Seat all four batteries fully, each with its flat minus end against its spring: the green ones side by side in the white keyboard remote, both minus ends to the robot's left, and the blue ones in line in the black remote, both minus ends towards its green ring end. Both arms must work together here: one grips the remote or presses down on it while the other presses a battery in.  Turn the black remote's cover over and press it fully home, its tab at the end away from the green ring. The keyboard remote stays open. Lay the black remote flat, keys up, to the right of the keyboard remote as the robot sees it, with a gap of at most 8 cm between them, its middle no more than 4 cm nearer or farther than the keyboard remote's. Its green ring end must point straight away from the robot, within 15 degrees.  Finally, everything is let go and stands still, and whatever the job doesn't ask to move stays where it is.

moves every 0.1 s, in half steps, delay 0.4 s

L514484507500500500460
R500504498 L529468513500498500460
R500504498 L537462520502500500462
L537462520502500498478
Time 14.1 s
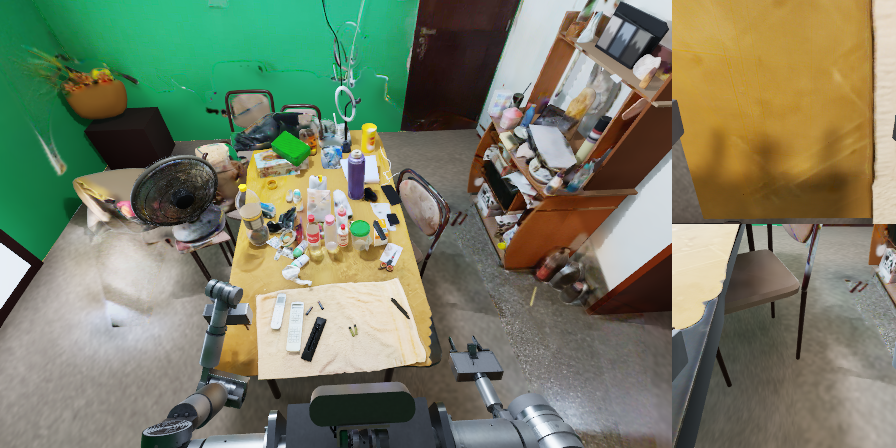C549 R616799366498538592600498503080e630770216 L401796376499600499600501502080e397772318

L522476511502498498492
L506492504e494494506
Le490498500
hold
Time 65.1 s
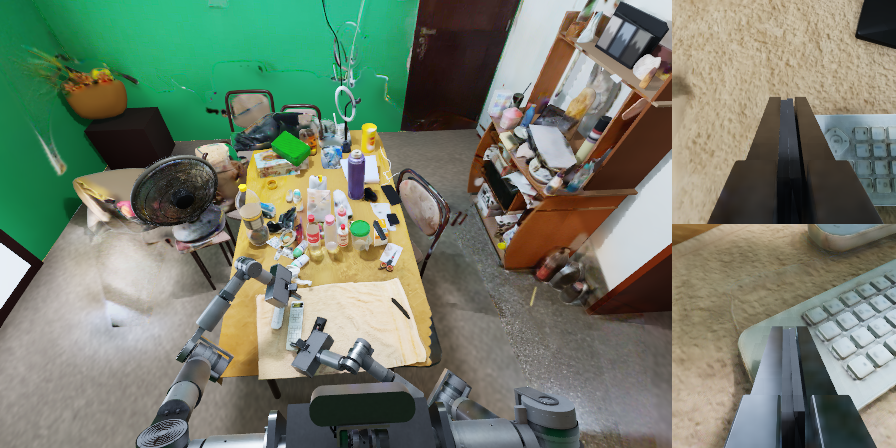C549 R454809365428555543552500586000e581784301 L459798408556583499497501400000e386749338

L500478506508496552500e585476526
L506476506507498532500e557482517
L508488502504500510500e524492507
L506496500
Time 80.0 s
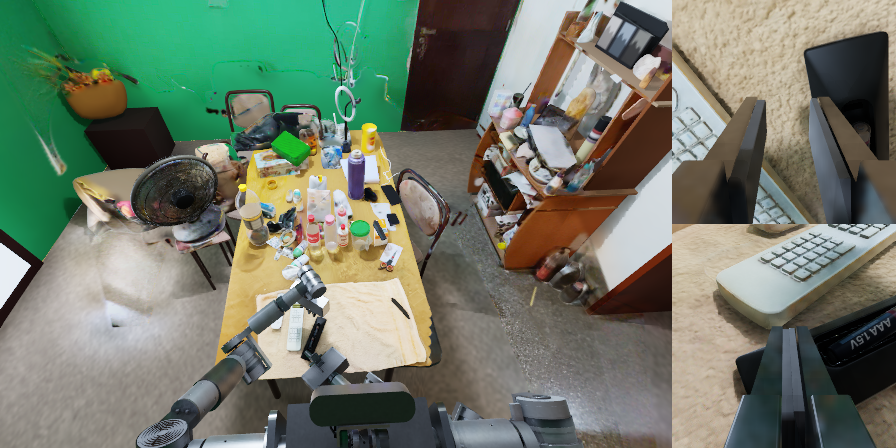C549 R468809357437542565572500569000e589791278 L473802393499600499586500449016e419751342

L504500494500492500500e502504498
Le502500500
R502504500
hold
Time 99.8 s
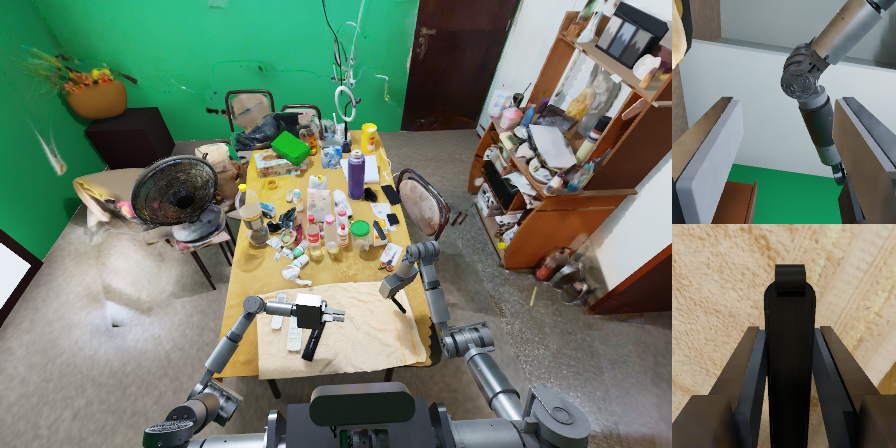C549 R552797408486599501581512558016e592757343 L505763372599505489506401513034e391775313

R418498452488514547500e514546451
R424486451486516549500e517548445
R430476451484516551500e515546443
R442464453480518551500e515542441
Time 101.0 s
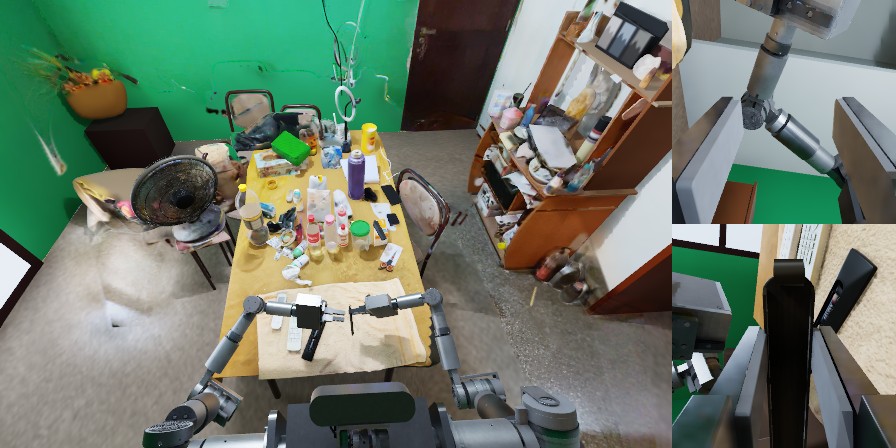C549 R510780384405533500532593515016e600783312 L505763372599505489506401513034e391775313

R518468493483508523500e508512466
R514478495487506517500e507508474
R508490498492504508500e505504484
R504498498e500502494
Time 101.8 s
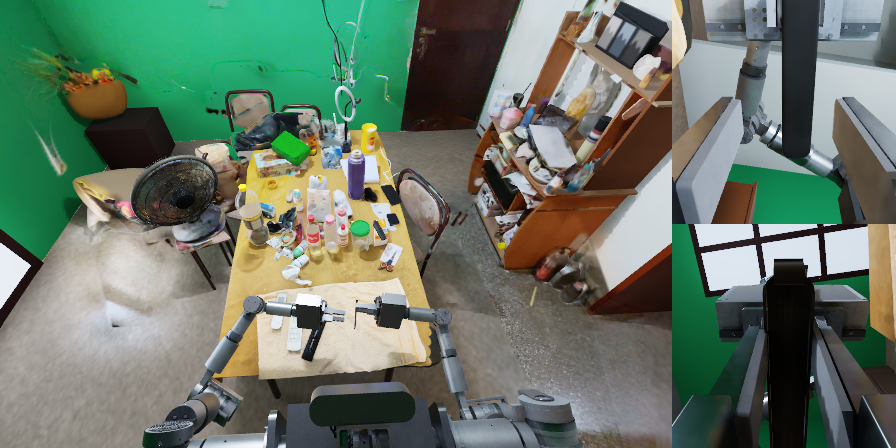C549 R515763380401496511494599487016e603788297 L505763372599505489506401513034e391775313

L522498499e512502503
L560492499e536502512
L568488497e541502514
L536490496e522502507
L508496498
hold
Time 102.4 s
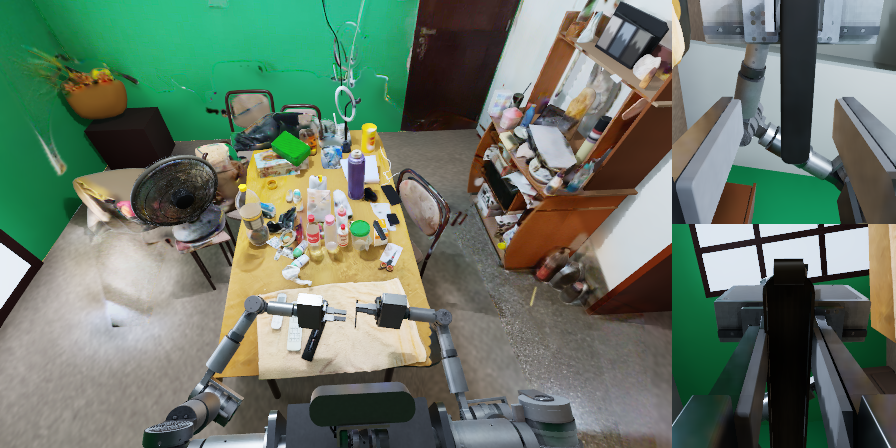C549 R515763380401496511494599487016e603788297 L510763373599505490506401514034e393775314

hold
hold
L502502500500498500500e500504496
L504504500e502504494
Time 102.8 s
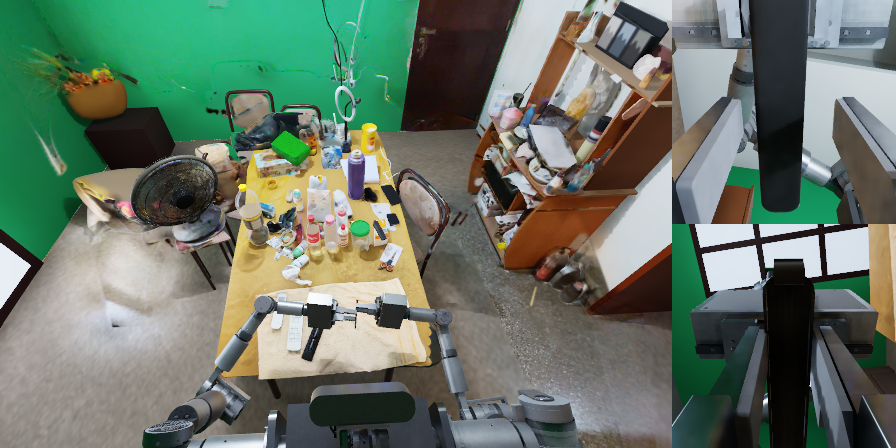C549 R515763380401496511494599487016e603788297 L515761372599504489505401513034e397775315

L504506500e502504494
L502504502e500502496
hold
hold
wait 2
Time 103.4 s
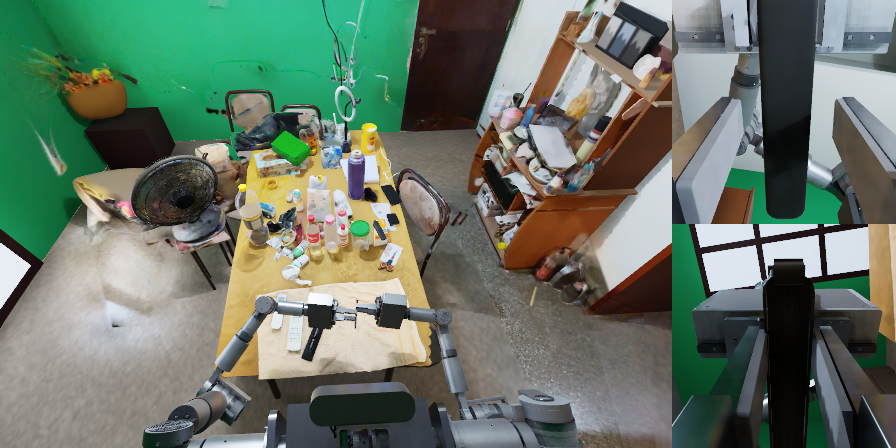C549 R515763380401496511494599487016e603788297 L516762373599504490506401514034e398776315

L500500500500498500476
L500500500500498500476
L500500500500500500492
L500500500500500500494
L500498500500500500494
L500500500500500500494
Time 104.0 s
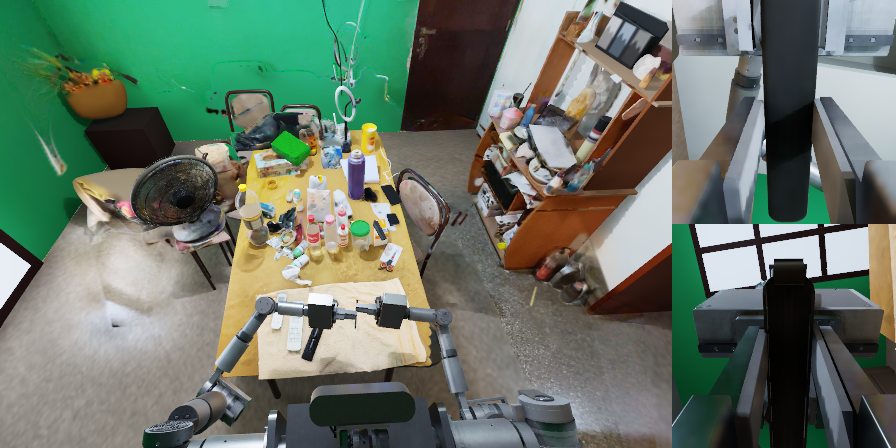C549 R515763380401496511494599487016e603788297 L516762373599504491505401514016e398776315

L500500500500500500504
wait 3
R500500500500500500540
R500500500500500500540
R500500500500500500527
R500502500500500500506
hold
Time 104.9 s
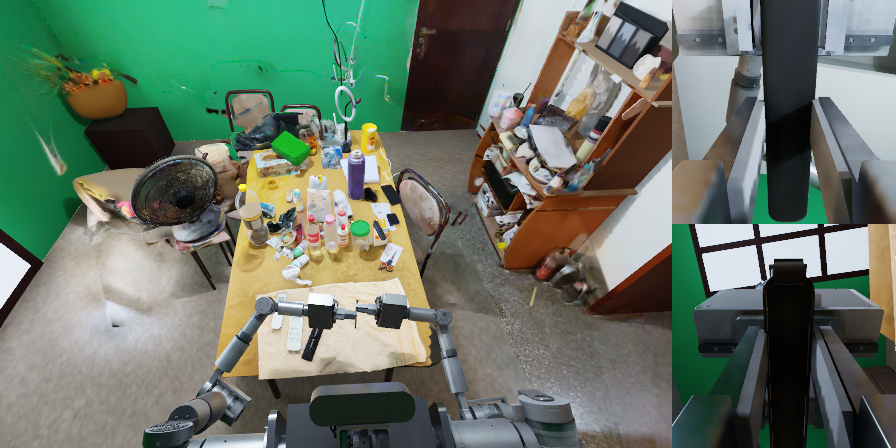C549 R515763380401496511494599487025e603788297 L516762373599504491505401514016e398776315

hold
hold
hold
hold
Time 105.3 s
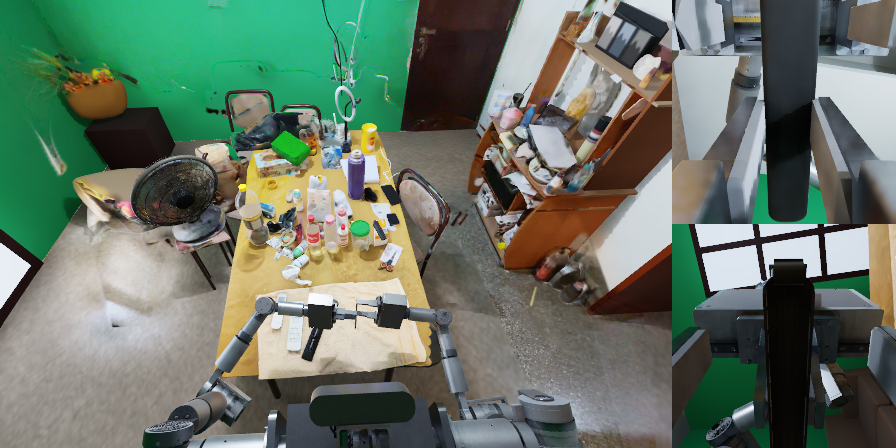C549 R515763380401496511494599487061e604789297 L516762373599504491505401514016e398776315

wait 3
R528500497e516502497
R580504492e547504488
R591506490e555504486
R548506496e530502493
R512504501
hold
hold
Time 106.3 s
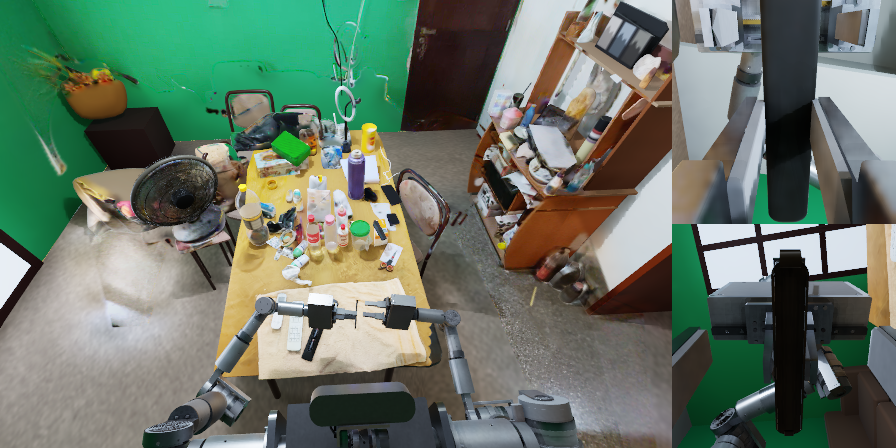C549 R525764379401495510494599487061e608789296 L516762373599504491505401514016e398776315

hold
L502506496502502502500e502500502
L507522486505508512500e506494510
L509544476511514525500e513488521
L507560472518520535500e519482531
L497576474522526545500e524474541
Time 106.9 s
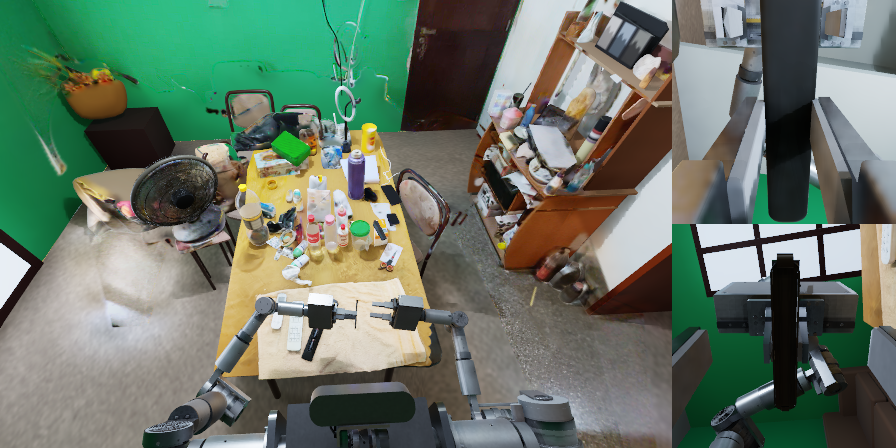C549 R529764379401496511494599487061e612789295 L516763373599504490506401513016e398776315

L479586483524526553500e528468547
L460588498525524559500e530464549
L439580517525522565500e532458551
L418566536527516569500e534454552
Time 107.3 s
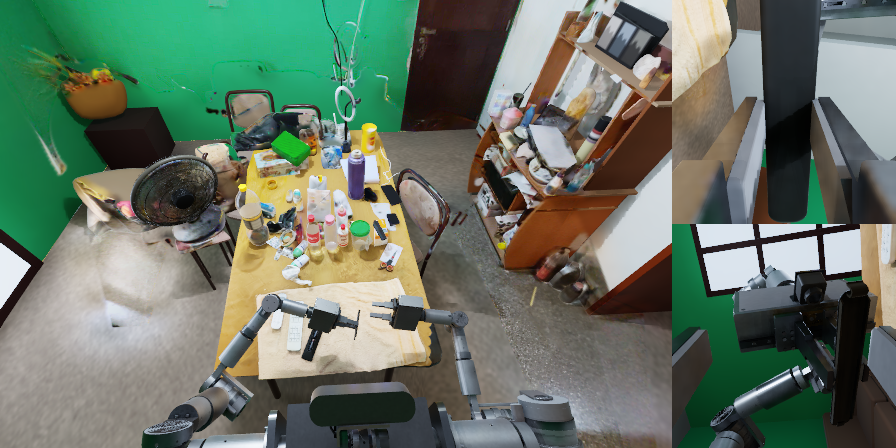C549 R529764379401496511494599487061e612789295 L516777366592533477533406498016e401772321

L404544552529512569500e532454547
L397518561527506567500e532454543
L399494565525500561500e530456539
L409478560524498553500e527460533
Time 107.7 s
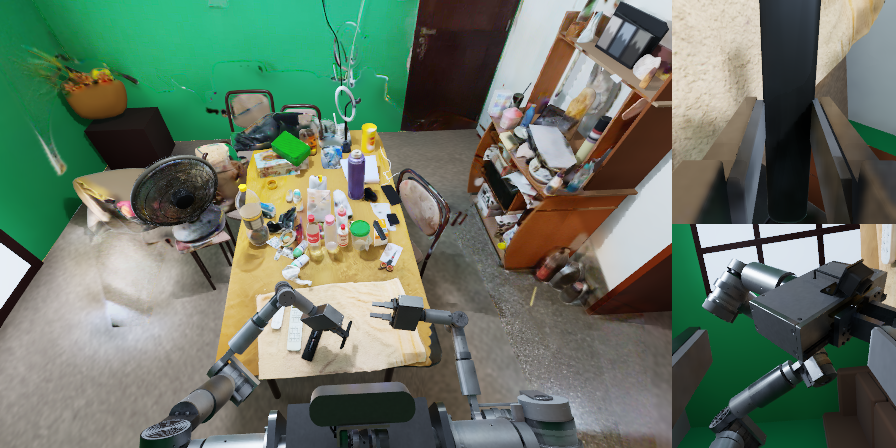C549 R529764379401496511494599487061e612789295 L504795368564572474568431477016e407765330

L426468551520494543500e523466527
L444468538515494531500e517474519
L469478521509498518500e510484510
L492490508504500506500e504492504
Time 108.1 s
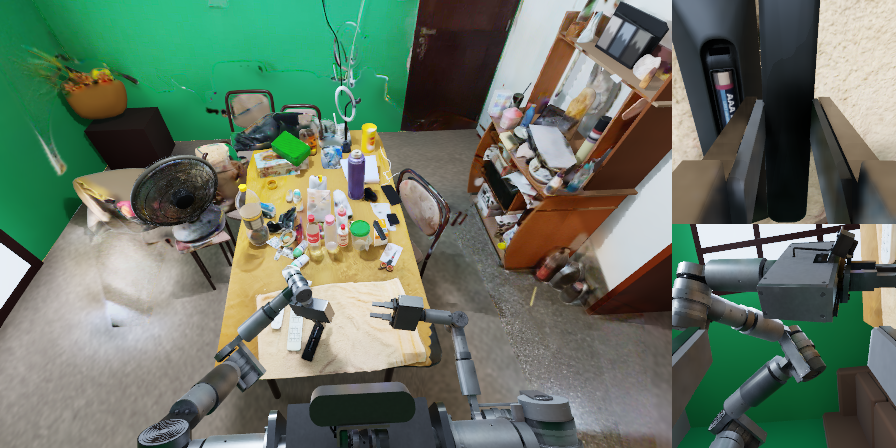C549 R529764379401496511494599487061e612789295 L481799381520597490591478466016e413756338

hold
hold
hold
hold
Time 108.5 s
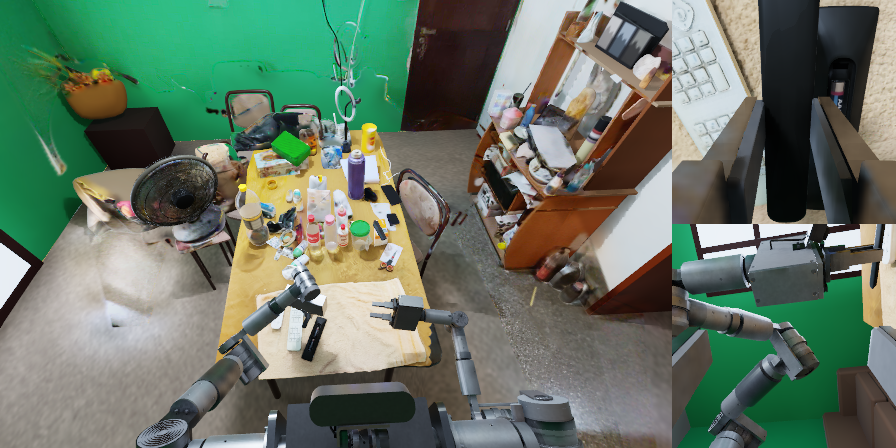C549 R529764379401496511494599487061e612789295 L470794387500600499595500467016e416752342

L507534468e497530480
L522592403e493584436
L527602381e494592422
L515558429e496548456
L503516480
hold
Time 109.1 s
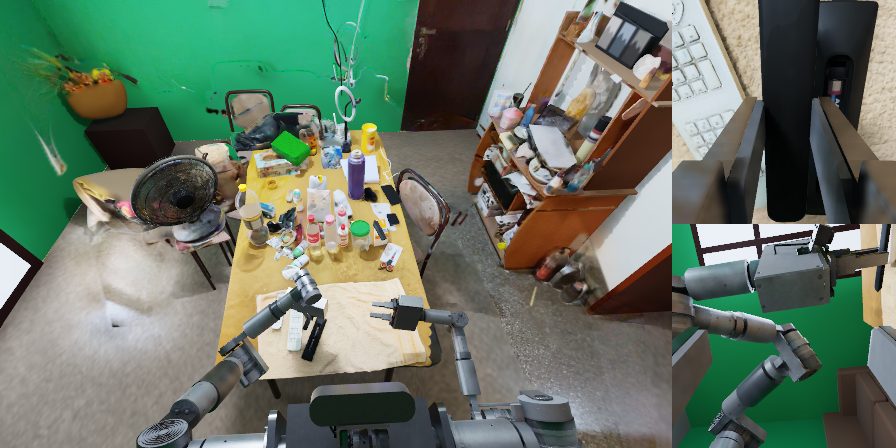C549 R529764379401496511494599487061e612789295 L472798383499600501595501468016e416755339

hold
hold
L500504502e500500500
L502510508e500500500
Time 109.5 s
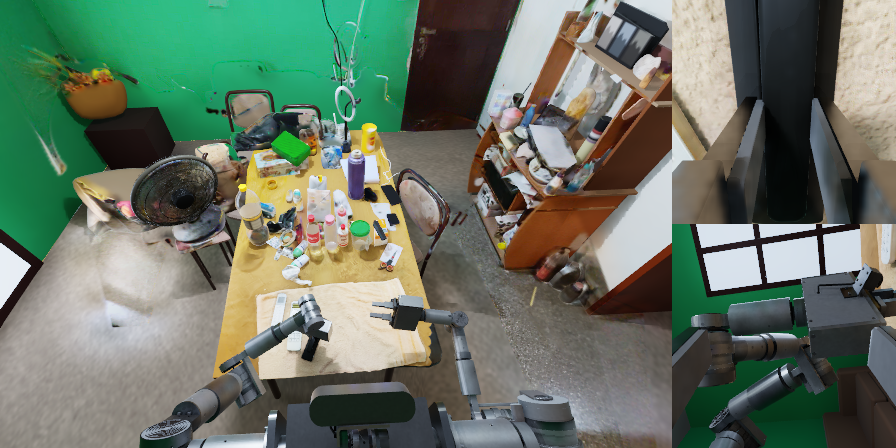C549 R529764379401496511494599487061e612789295 L475809370499600499594500467016e415765331

L502512510e500500500
L500506504e500500500
hold
hold
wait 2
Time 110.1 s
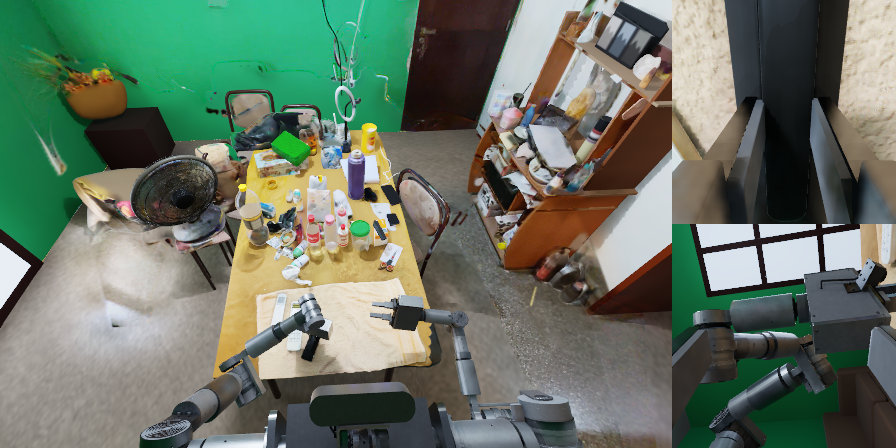C549 R529764379401496511494599487061e612789295 L475810372500600500594500467016e415765331

L502496498
L506494496
L504496496498500500514
L502498498498500498509
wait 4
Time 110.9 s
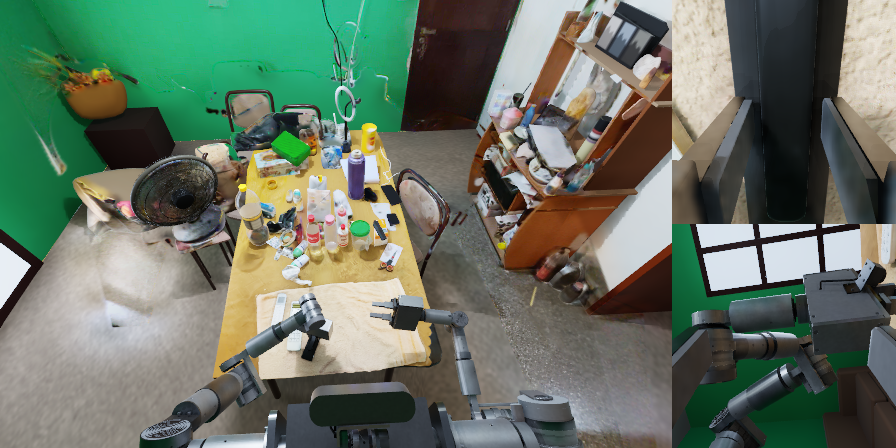C549 R529764379401496511494599487061e612789295 L475810372499600499595500467026e416765331

hold
L500490500
L500482500
L500484502e514502497
L500490502e514506495
L504496498500500500480
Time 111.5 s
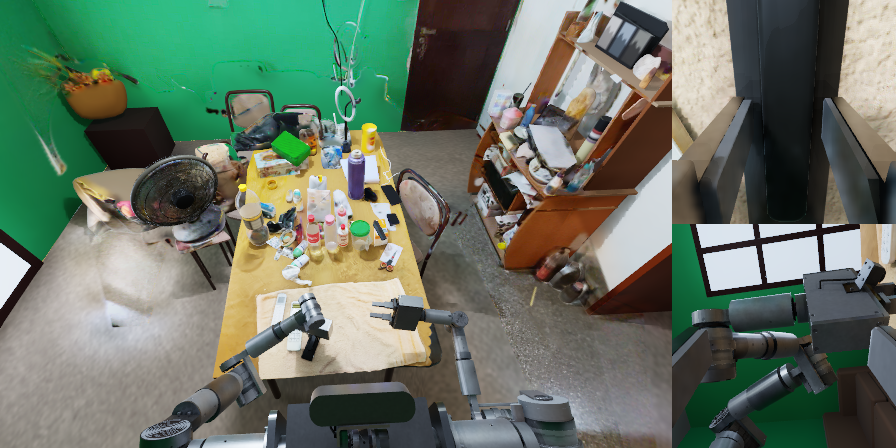C549 R529764379401496511494599487061e612789295 L475809372500600499595500468025e416765331

L502500498500500500480
hold
hold
hold
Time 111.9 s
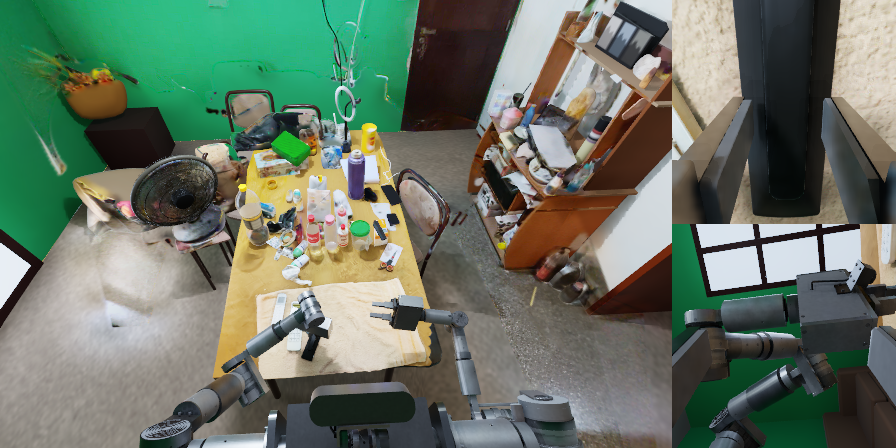C549 R529764379401496511494599487061e612789295 L475807372500600499595500467017e417765331

hold
hold
hold
hold
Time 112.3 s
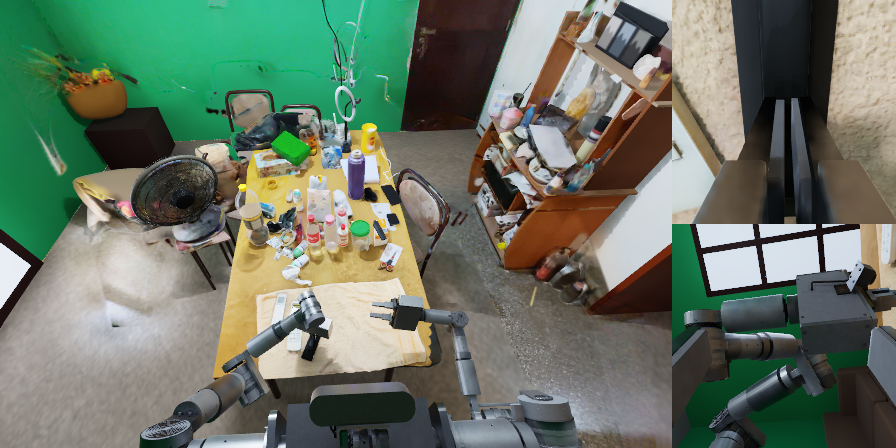C549 R529764379401496511494599487061e612789295 L475807371500600499594500467002e418765331

hold
hold
L500506502e498502498
L498520502e494506496
L496524500502500502500e494506494
L496512500e496504496
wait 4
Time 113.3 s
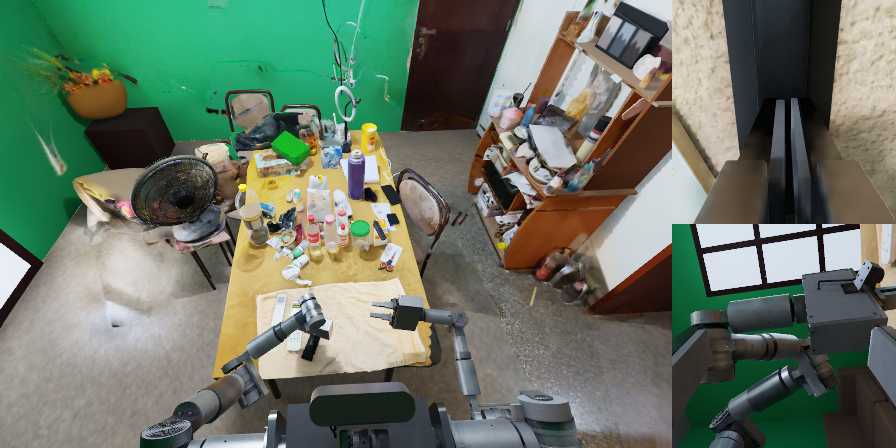C549 R529764379401496511494599487061e612789295 L475809372500600500594500467002e417766330

hold
hold
L500504500e500500500
L500508500e498502498
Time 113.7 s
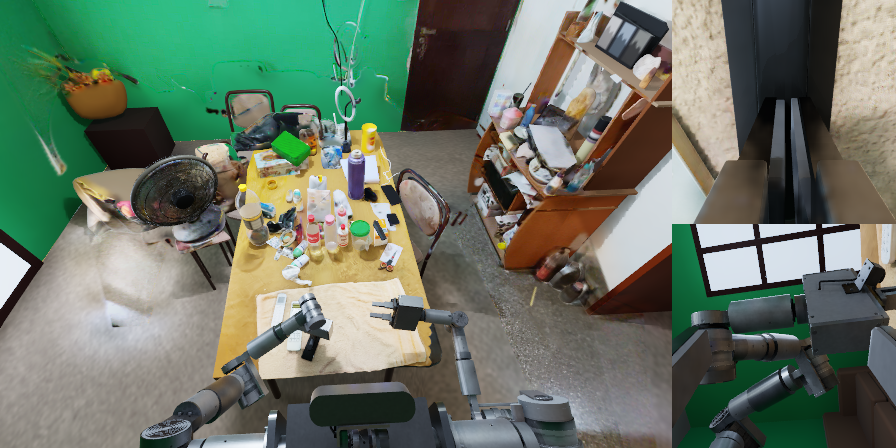C549 R529764379401496511494599487061e612789295 L475810372500600500594500467002e417766330

L498508500e498502498
L498504498e500502498
hold
hold
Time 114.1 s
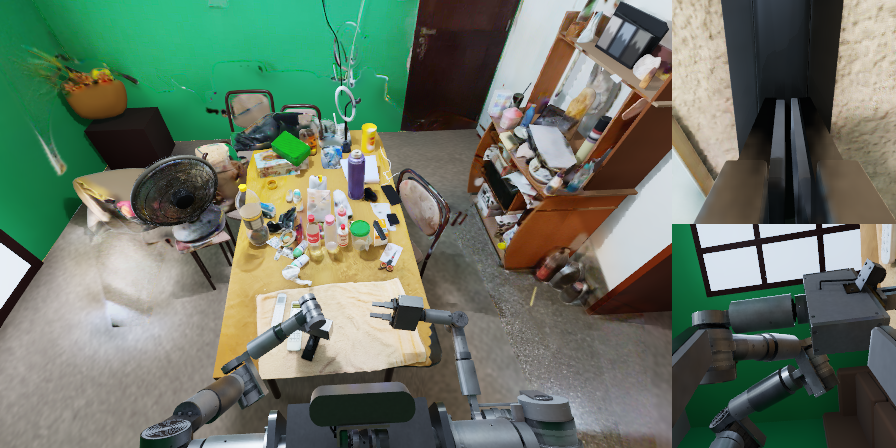C549 R529764379401496511494599487061e612789295 L475810372500600500594500467002e417766330

hold
hold
L502490500
L504478498
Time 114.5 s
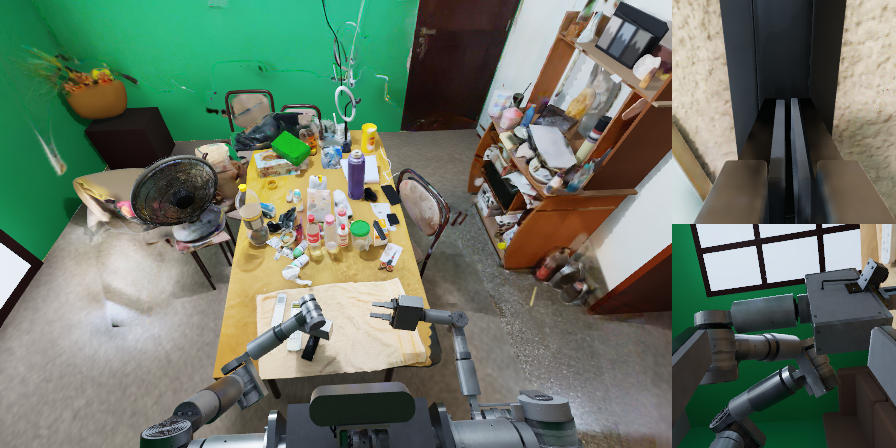C549 R529764379401496511494599487061e612789295 L475810372500600500595500467002e417766330

L504470500500500498540
L504468500500500498540
L502480500500500500536
L502494502500500500516
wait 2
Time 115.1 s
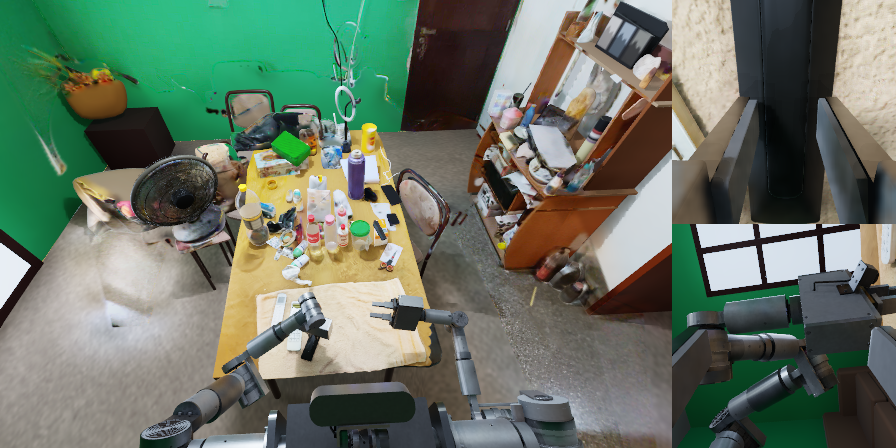C549 R529764379401496511494599487061e612789295 L475807372499600500595501468032e418765330

hold
L500518500e494508494
L496558502e485520481
L490568500e483522477
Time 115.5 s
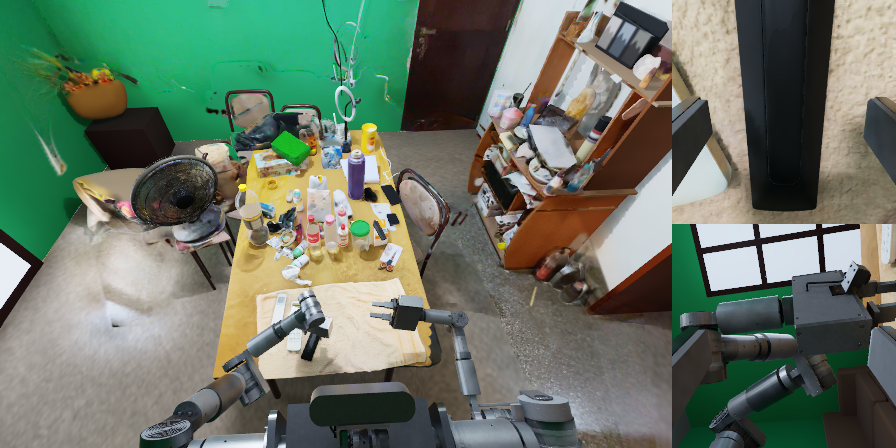C549 R529764379401496511494599487061e612789295 L475805372499600500595501468058e418765331

L490536496e491512488
L496508496
hold
hold
hold
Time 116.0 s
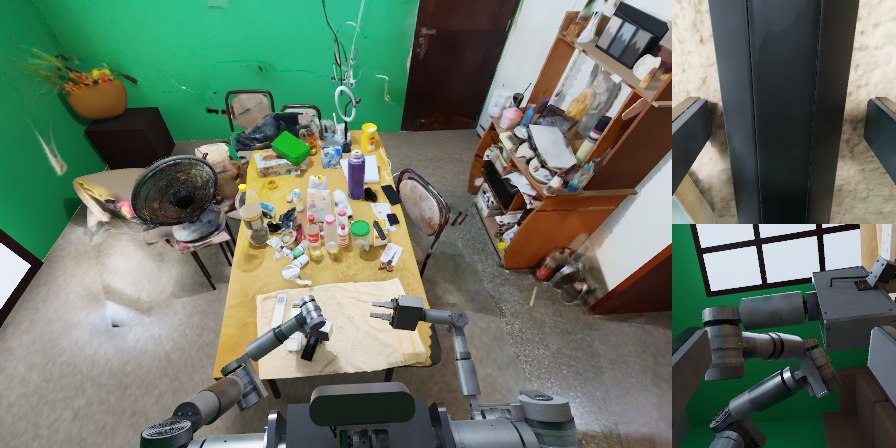C549 R529764379401496511494599487061e612789295 L475814372500600499595500468058e416767328

L500500500502500500472
L500500500502500500472
L500500498500500500487
L500500500500500500487
L500500500500500500487
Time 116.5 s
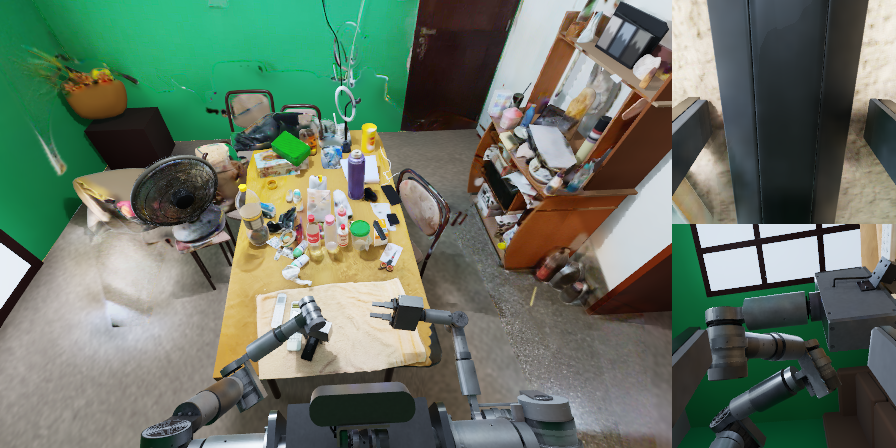C549 R529764379401496511494599487061e612789295 L475815372500600499595500467050e416768328

L502462500
L504424500
L508446504
L506484504
hold
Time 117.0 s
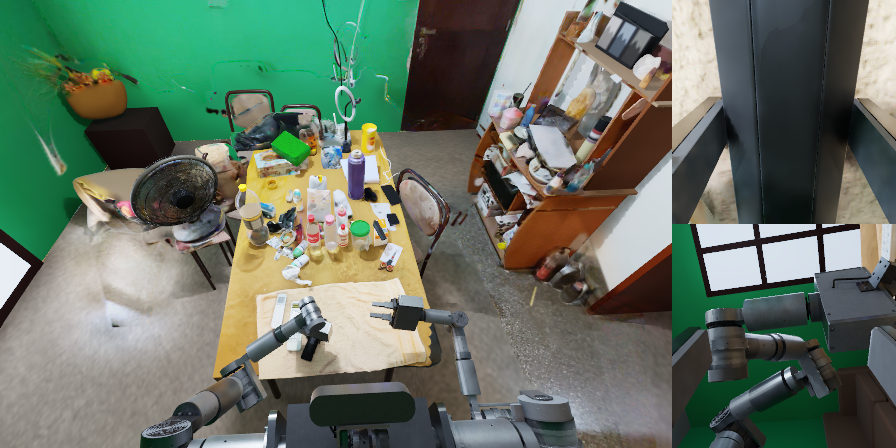C549 R529764379401496511494599487061e612789295 L473812371498600499595501468043e416767329

hold
L500500500498502498490e500500500
L502498502498506496490e496498502
L502494506498512496490e494494506
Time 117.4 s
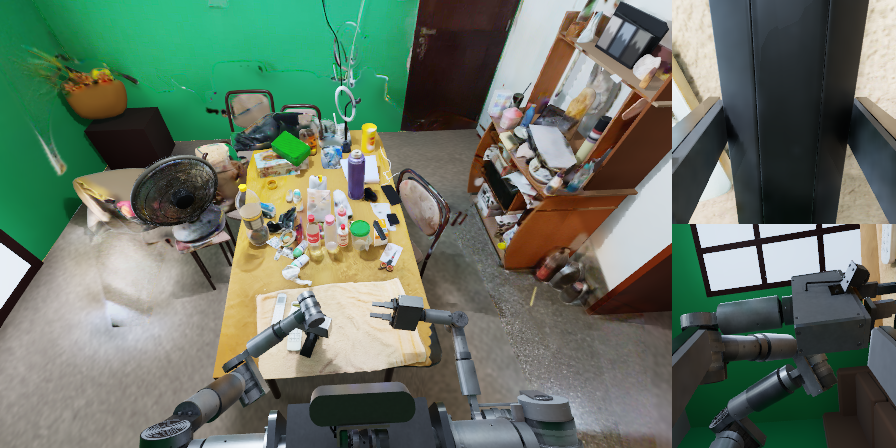C549 R529764379401496511494599487061e612789295 L474805372499600500595501467043e418765331

L502492508498520494490e492492508
L501490512500524492490e488492509
L501488514500528492490e485490511
L503484516498532490490e485486513
L503480518501536486490e481484513
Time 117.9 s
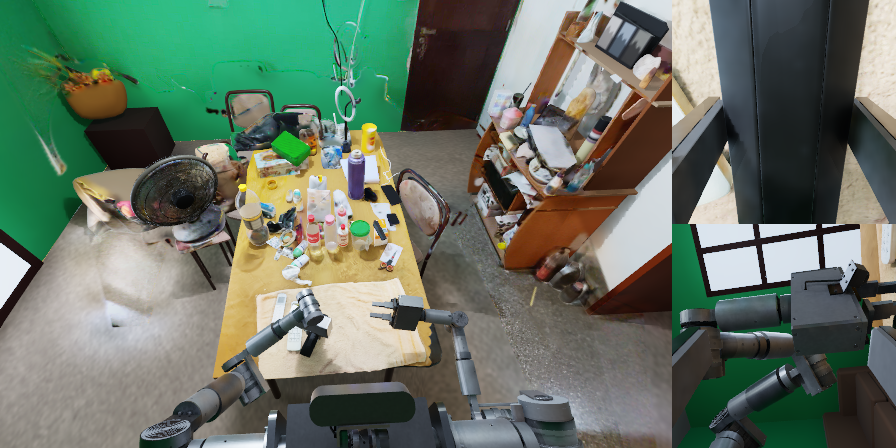C549 R529764379401496511494599487061e612789295 L476804372503600498591497458043e417764332

L503476520503538484490e479484513
L503474522505540484490e479482515
L505470524507540484490e479480515
L505466522507542484490e479478515
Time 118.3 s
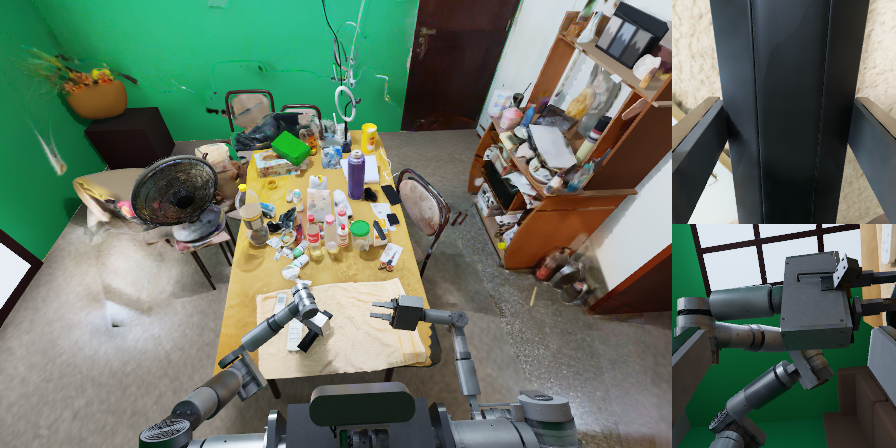C549 R529764379401496511494599487061e612789295 L477802375509600497579491440044e414762334

L505464522509542482490e477478515
L505462524511540480490e477480513
L503460524511540482490e477480513
L505458522513538483490e479478513
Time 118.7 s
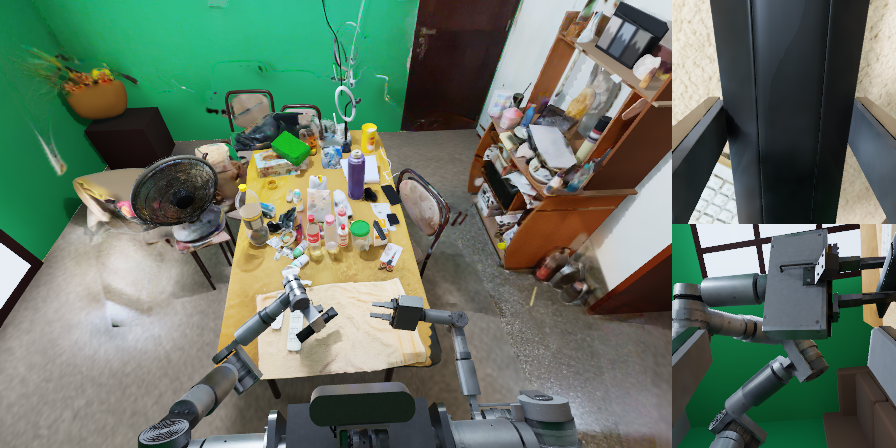C549 R529764379401496511494599487061e612789295 L478795379522597495550484415043e409758337

L505458522515534483490e479480511
L503460520515532483490e480482509
L503462518513530485490e482482509
L501464516513526487490e486484509
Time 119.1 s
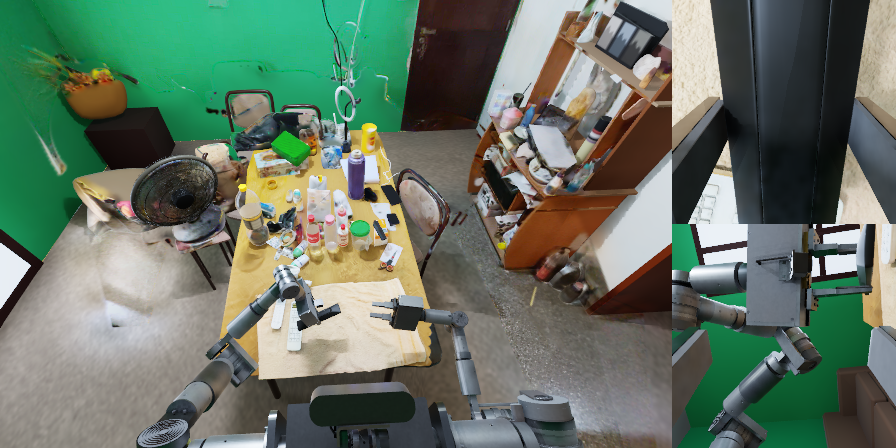C549 R529764379401496511494599487061e612789295 L480788383532594494522486404043e406754340

L501468516513522489490e488488505
L501474512510516490490e490490506
L502480508508512492490e492492504
L500490506504508496490e496496502
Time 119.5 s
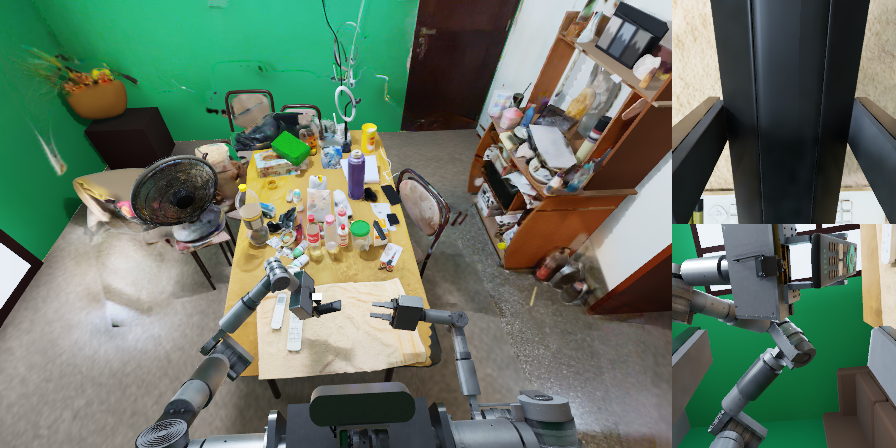C549 R529764379401496511494599487061e612789295 L481780387542590494496495400043e402750342

L500496502e500498502
hold
hold
hold
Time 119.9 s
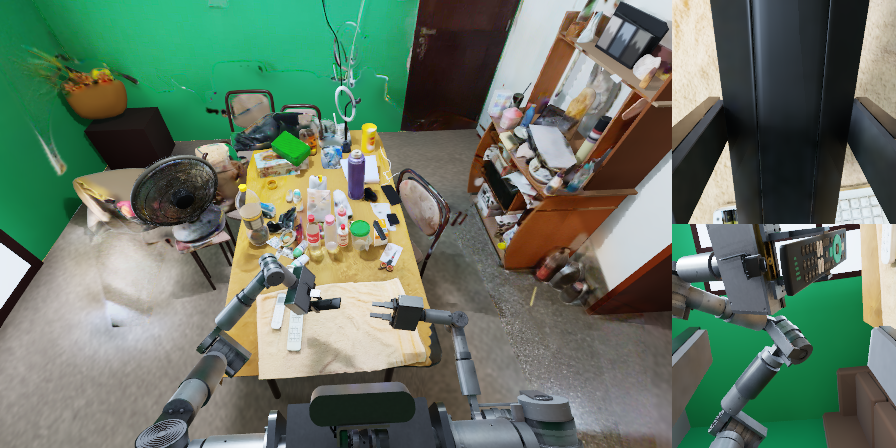C549 R529764379401496511494599487061e612789295 L482775389547588495485502401043e400748342

hold
R496500500504498498500e500498504
R486498499516496493500e499496514
R474494499531496487500e497494522
R466492498545494482500e495492532
R458490498555490476500e492488542
R454488500565488473500e492484550
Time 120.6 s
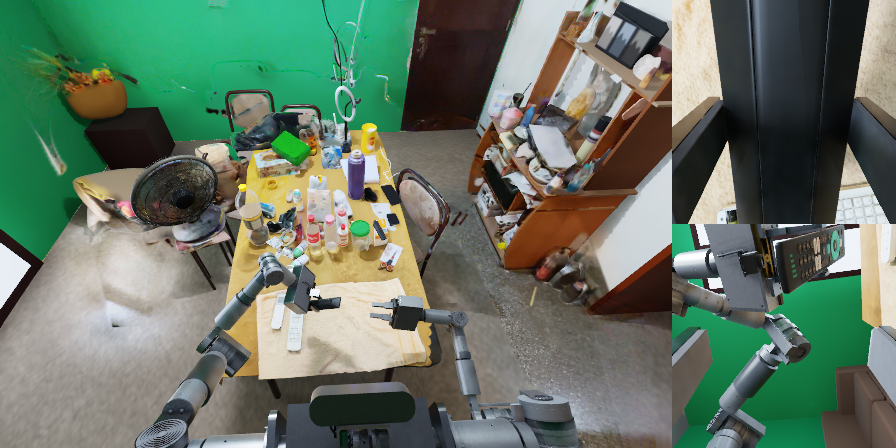C549 R528764379401497510496599490061e611789296 L482775389547588495484503401043e400748343

R454488504573486471500e492480554
R456488506575484471500e491478556
R459486510577482469500e489476558
R465486512577480469500e489472558
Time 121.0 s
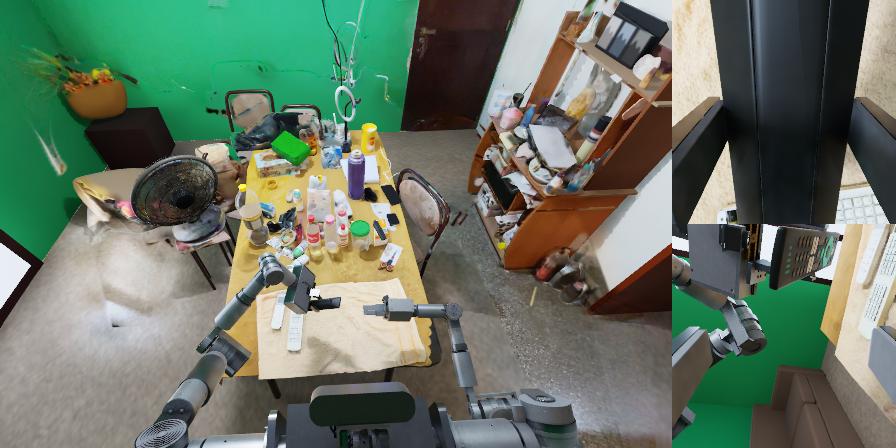C549 R521764378401510506511596527061e610787302 L482775389548588495484503401043e400748343

R471484517573480471500e492472554
R477484519567482473500e494474548
R481484517559484477500e494476542
R485486515549486480500e494480534
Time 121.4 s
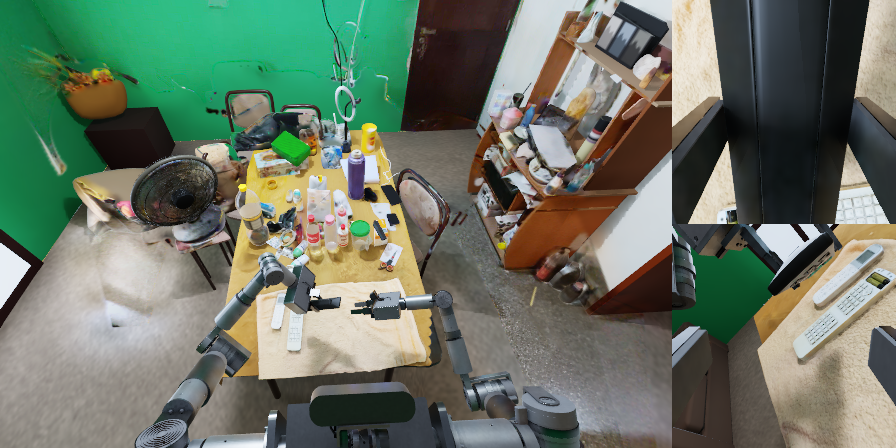C549 R512763380405530505523559577061e609782313 L482775389548588495484503401043e400748343

R489488514537490486500e495484526
R494490508520494491500e497490516
R498496502506498496500e498496508
hold
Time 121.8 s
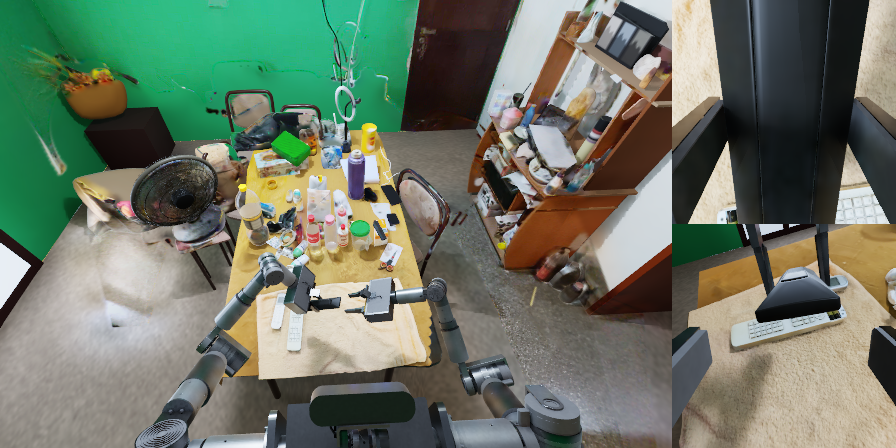C549 R507760384411545512519511598061e607777323 L482775389548588495484503401043e400748343

hold
hold
hold
R480512503e488504495
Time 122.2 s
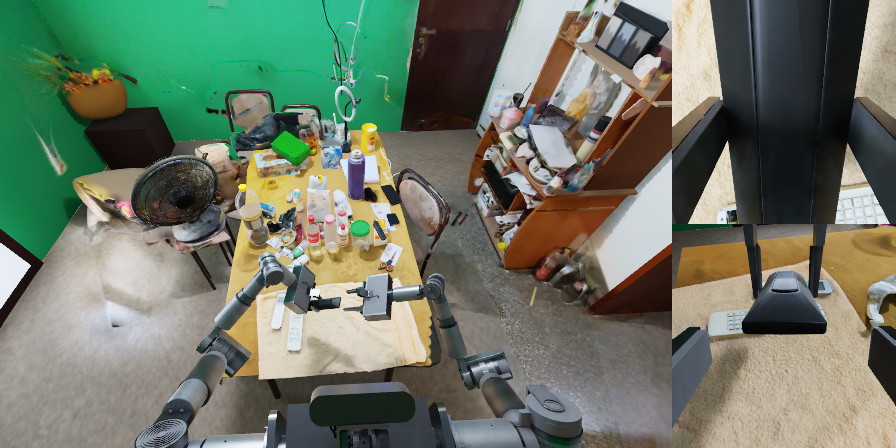C549 R506759385413548515515498599061e606775326 L482775389548588495484503401043e400748343

R446536510500502502500e469508487
R438542505e465510482
R468522497e480506489
R492504496
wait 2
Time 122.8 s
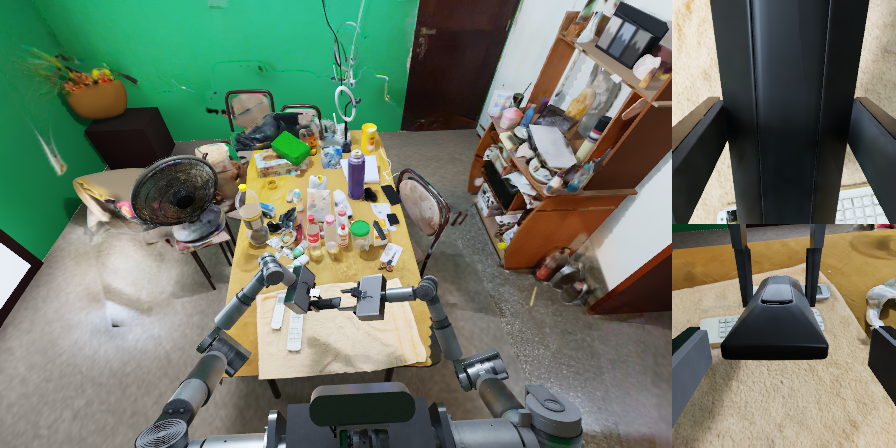C549 R500763387413547516516497599061e603776325 L482775389548588495484503401043e400748343

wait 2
R500500502502502500469
R500500500502502500469
R500500498500500500487
R500500500500500500487
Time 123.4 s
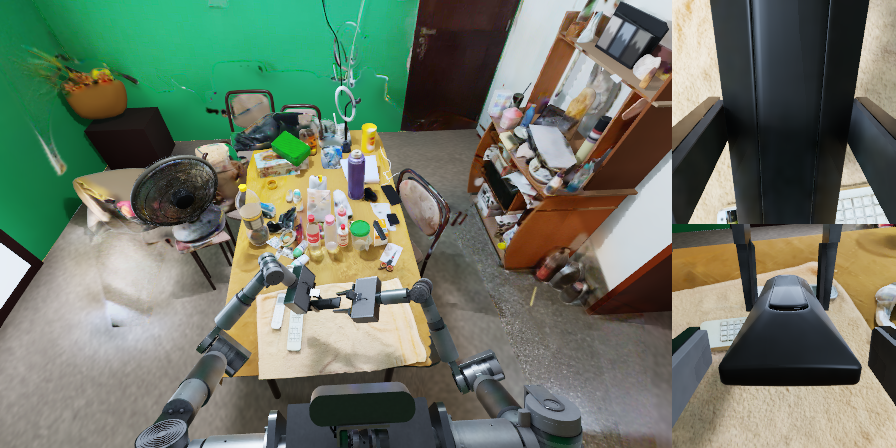C549 R497765386413547515516497599061e601777323 L482775389548588495484503401043e400748343

R500500502500500500487
hold
hold
hold
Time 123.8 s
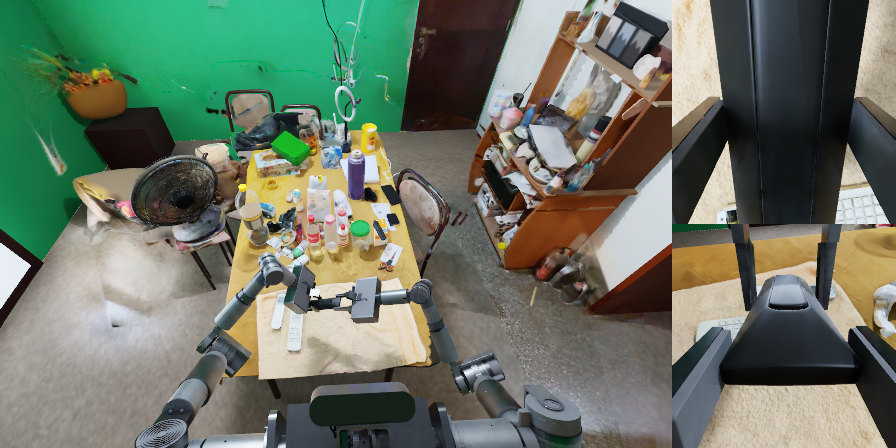C549 R497765386413547516517497599044e601777323 L482775389548588495484503401043e400748343

hold
L500500500500500500521
L500500500500500500521
L500500500500498500508
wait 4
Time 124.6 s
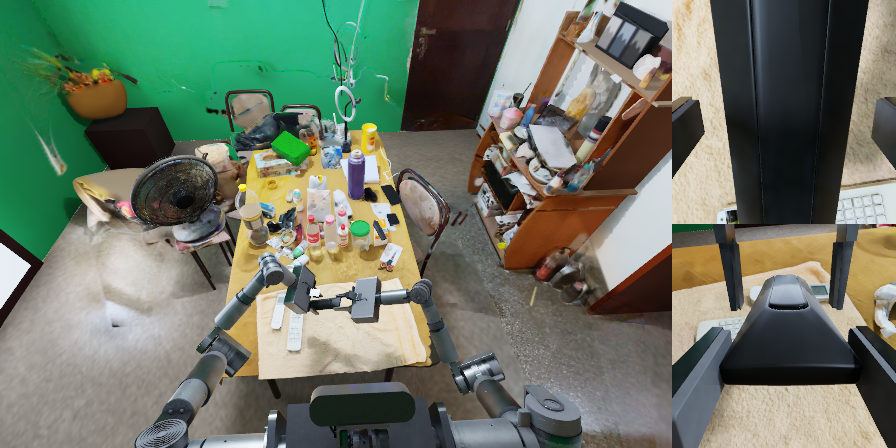C549 R497765386413547516517497599044e601777323 L482775389548588495484503401064e400748343

hold
R500500500462522506490
R500500500423544515490
R496496498415546518490
R496496496415546518490
R496496498415546516490
R496498498415546516490
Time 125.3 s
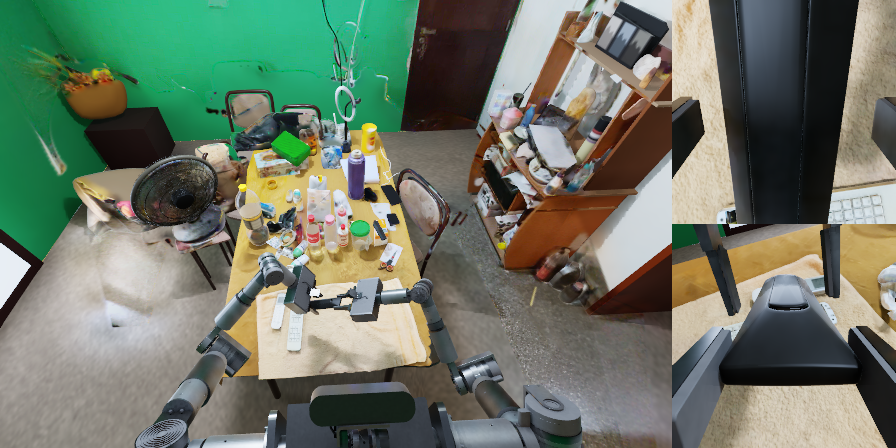C549 R497765387414548517528519594044e598777322 L482774389548588495484503401064e400748343

R494496498415548518490
R494496498415548518490
R496496496415546518490e473496487
R496494498415546518490e480496491
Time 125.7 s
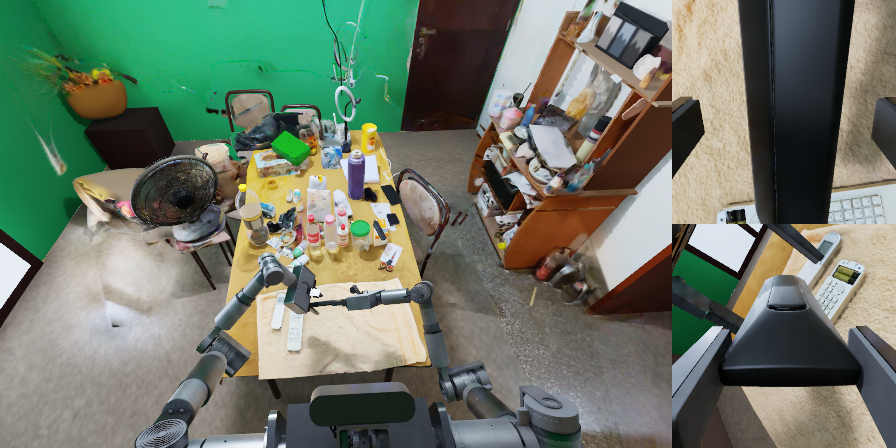C549 R498765387414548516551578537044e587778317 L482774389548588495484503401064e400748343

R500500500417546514490
R496496498417548516490
R494494498415548518490e474494489
R496496498415546518490e486496495
